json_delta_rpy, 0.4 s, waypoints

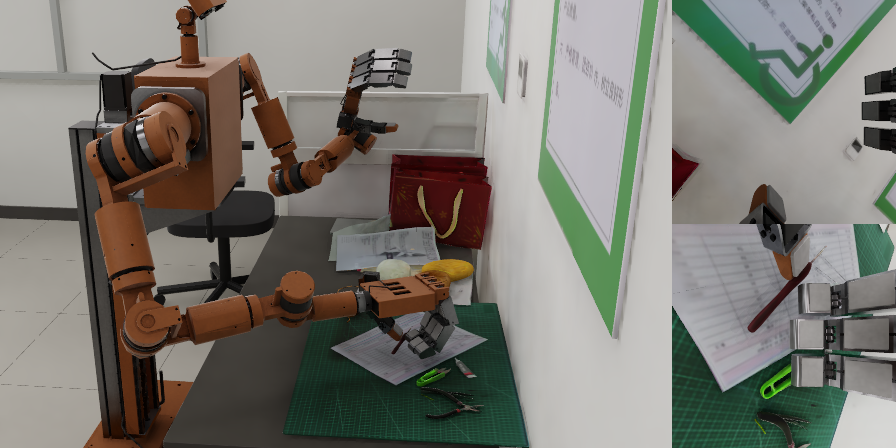R 515 -226 35, -10 6 -99, -88 45 12, 13, tips -135 -59 125, -118 -79 113, -90 -101 112, -68 -127 103. L 460 401 409, 93 2 -38, 38 -2 92, 121, tips -131 38 143, -217 178 107, -191 209 105, -162 233 93. Camera 517 -1776 866, -10 93 -34, 99 10 0

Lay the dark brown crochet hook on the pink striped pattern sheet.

{"right": {"position": {"x": 1.1, "y": 10.9, "z": -1.6}, "rotation": {"roll": 0.0, "pitch": -0.1, "yaw": -1.1}, "grip": 0.11, "thumb": {"thumb_x": 0.3, "thumb_y": 0.0, "thumb_z": 0.1}, "index": {"index_x": -0.9, "index_y": -0.7, "index_z": 0.0}, "middle": {"middle_x": 0.1, "middle_y": 0.2, "middle_z": -0.3}, "ring": {"ring_x": 0.5, "ring_y": 0.5, "ring_z": -0.2}}, "left": {"position": {"x": 0.5, "y": 2.8, "z": 0.5}, "rotation": {"roll": 0.2, "pitch": 0.0, "yaw": 0.1}, "thumb": {"thumb_x": -0.2, "thumb_y": -0.2, "thumb_z": 0.1}, "index": {"index_x": 0.7, "index_y": -0.5, "index_z": 0.6}, "middle": {"middle_x": 0.6, "middle_y": -0.5, "middle_z": 0.6}, "ring": {"ring_x": 0.1, "ring_y": -0.1, "ring_z": 0.2}}}
